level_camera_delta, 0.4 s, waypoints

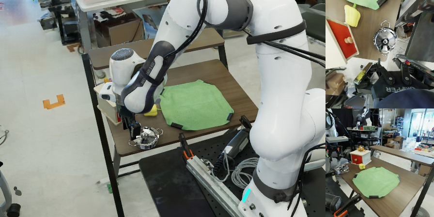R -121 952 891, 0 100 0, 49 0 -87, 59. Camera 1044, 0 68 73, 100 0 0

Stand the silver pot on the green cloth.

R501566503500499499499
